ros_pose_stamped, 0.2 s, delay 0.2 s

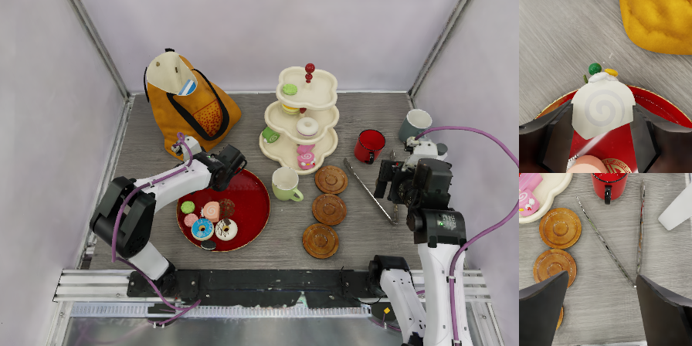R 213 -320 233, 82 -7 -57, -8 -100 0, 71. L 311 237 109, 56 64 -53, 74 -67 -2, 54. Camera -176 13 961, 50 2 -87, 1 -100 -2
right_pose: {position: {x: 0.2126, y: -0.3201, z: 0.2333}, orientation: {x: 0.886, y: -0.036, z: 0.461, w: 0.021}}
right_gripper: {position: 0.0714}
left_pose: {position: {x: 0.3107, y: 0.2371, z: 0.1087}, orientation: {x: -0.801, y: -0.350, z: -0.441, w: 0.205}}
left_gripper: {position: 0.0535}

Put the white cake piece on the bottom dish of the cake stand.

right_pose: {position: {x: 0.2125, y: -0.3200, z: 0.2332}, orientation: {x: 0.887, y: -0.036, z: 0.461, w: 0.021}}
right_gripper: {position: 0.0722}
left_pose: {position: {x: 0.3493, y: 0.1665, z: 0.1195}, orientation: {x: -0.838, y: -0.169, z: -0.510, w: 0.095}}
left_gripper: {position: 0.0361}
